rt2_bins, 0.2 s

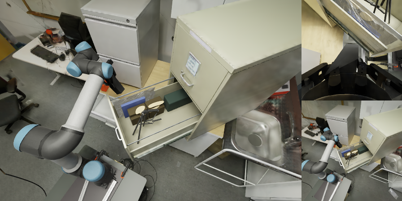R 502 125 370, 8 -43 -90, -100 -8 -5, 36. Camera 43 -382 1114, 49 25 -83, 44 -90 -1

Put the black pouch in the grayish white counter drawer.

0 124 148 89 113 132 115 255
